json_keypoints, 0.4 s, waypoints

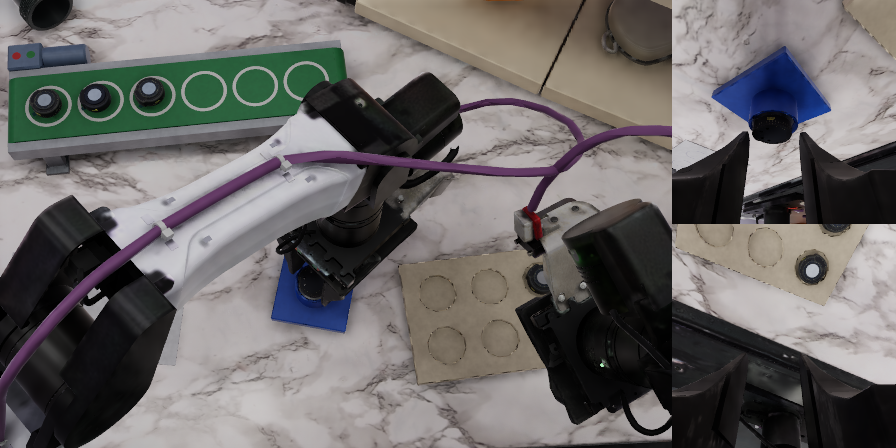R 171 -196 117, 28 17 -95, 52 -86 0, 43. L 271 32 49, -2 2 -100, -69 -72 0, 37. Camera 23 18 853, 35 0 -94, 3 -100 1
{"right": {"points": [138.3, -216.4, 230.2, 155.1, -169.6, 116.6, 187.6, -223.4, 116.6]}, "left": {"points": [273.5, 30.0, 168.9, 251.8, 11.6, 49.0, 291.0, 52.4, 49.0]}}

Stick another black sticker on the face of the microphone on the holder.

{"right": {"points": [138.4, -216.4, 230.2, 155.0, -169.2, 116.6, 187.8, -223.7, 116.5]}, "left": {"points": [255.7, 127.7, 190.9, 243.3, 102.6, 70.9, 266.3, 154.1, 71.0]}}
